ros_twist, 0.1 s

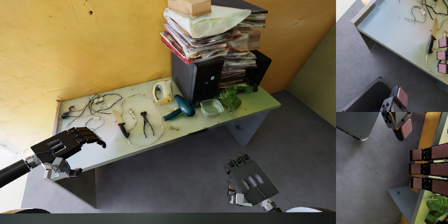R 363 -288 146, 30 78 -55, 89 -44 -14, 48, tips -26 91 161, -30 138 166, -36 162 144, -32 181 117. L 421 388 218, -16 -84 -52, -89 -10 44, 110, tips -33 -92 163, 36 -210 207, 30 -236 182, 31 -255 151. Base. Camera 110 -1 904, 67 0 -75, 0 -100 0

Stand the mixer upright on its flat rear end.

right_twist: {linear: {x: 0.000, y: 0.000, z: 0.000}, angular: {x: 0.00, y: 0.00, z: 0.00}}
right_gripper: {position: 0.047}
right_thumb: {thumb_x: 0.000, thumb_y: 0.000, thumb_z: 0.000}
right_index: {index_x: 0.000, index_y: 0.000, index_z: 0.000}
right_middle: {middle_x: 0.000, middle_y: 0.000, middle_z: 0.000}
right_ring: {ring_x: 0.000, ring_y: 0.000, ring_z: 0.000}
left_twist: {linear: {x: 0.000, y: 0.000, z: 0.000}, angular: {x: 0.00, y: 0.00, z: 0.00}}
left_gripper: {position: 0.110}
left_thumb: {thumb_x: 0.000, thumb_y: 0.000, thumb_z: 0.000}
left_index: {index_x: 0.000, index_y: 0.000, index_z: 0.000}
left_middle: {middle_x: 0.000, middle_y: 0.000, middle_z: 0.000}
left_ring: {ring_x: 0.000, ring_y: 0.000, ring_z: 0.000}
cmd_vel: {linear: {x: 0.044, y: 0.017}, angular: {z: -0.06}}
